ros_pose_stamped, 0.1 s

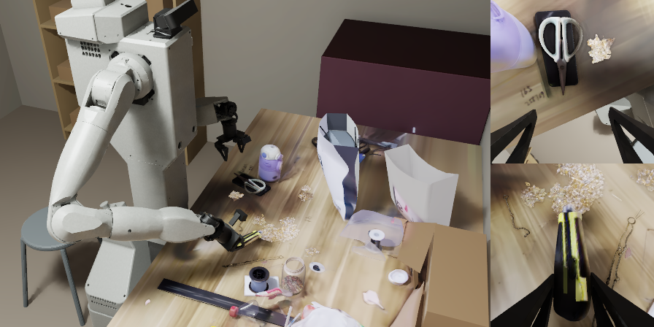R 391 -159 54, 31 57 -76, 85 -52 -4, 44. L 218 255 140, 15 -8 -99, -46 -89 0, 90. Camera 884 -1454 1347, -28 78 -56, 94 34 0
right_pose: {position: {x: 0.3909, y: -0.1590, z: 0.0544}, orientation: {x: -0.823, y: -0.452, z: -0.292, w: 0.184}}
right_gripper: {position: 0.0438}
left_pose: {position: {x: 0.2182, y: 0.2553, z: 0.1399}, orientation: {x: 0.969, y: -0.233, z: 0.084, w: 0.021}}
left_gripper: {position: 0.0898}

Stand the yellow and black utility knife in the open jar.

right_pose: {position: {x: 0.4219, y: -0.1705, z: 0.0800}, orientation: {x: -0.804, y: -0.513, z: -0.254, w: 0.163}}
right_gripper: {position: 0.0282}
left_pose: {position: {x: 0.2215, y: 0.2534, z: 0.1424}, orientation: {x: 0.968, y: -0.235, z: 0.087, w: 0.021}}
left_gripper: {position: 0.0899}
